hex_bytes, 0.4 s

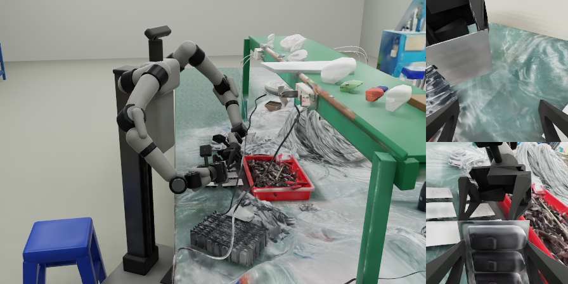R 20 706 1621, 35 19 92, 92 -27 -29, 58. L 35 737 1697, -44 41 -80, -71 39 59, 79. Camera 840, 0 34 94, 100 0 0

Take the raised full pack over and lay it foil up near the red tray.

90787F86F739B6F79767C8236E47DBA0CA6B6D31D3
